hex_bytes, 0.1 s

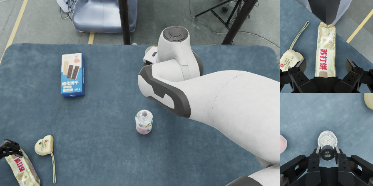R 94 752 358, 1 100 0, 55 0 83, 28. L -490 765 49, 22 94 -26, -77 0 -64, 85. Camera 867, -1 92 40, 100 1 0

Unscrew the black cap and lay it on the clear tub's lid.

80F80186E800800800FFF7F38048A67F680980F010
